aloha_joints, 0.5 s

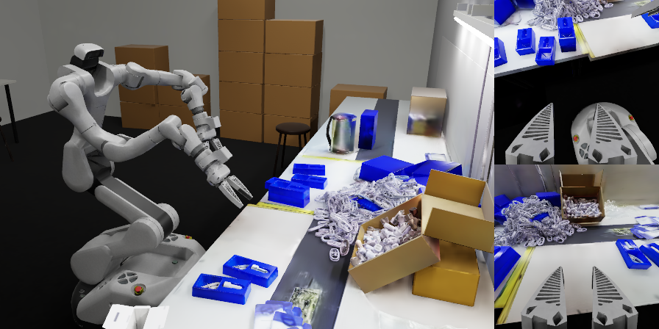R joints -39 10 1 -92 1 -73 -15, 623 -195 126, 76 -8 -65, -11 -99 -1, 70. L joints 12 71 62 -127 -135 50 63, 349 182 121, 40 -13 -91, -31 -95 0, 98. Base. Camera 1153 -1656 836, -31 89 -34, 94 33 0
[0.211, 1.248, 1.080, -2.216, -2.353, 0.878, 1.104, 0.82, -0.686, 0.176, 0.013, -1.609, 0.014, -1.268, -0.255, 0.58, 0.000, 0.000, 0.000]

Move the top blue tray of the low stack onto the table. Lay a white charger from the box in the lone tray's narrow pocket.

[0.211, 1.248, 1.080, -2.216, -2.353, 0.878, 1.104, 0.83, -0.686, 0.176, 0.013, -1.609, 0.014, -1.268, -0.255, 0.58, 0.022, -0.009, 0.009]
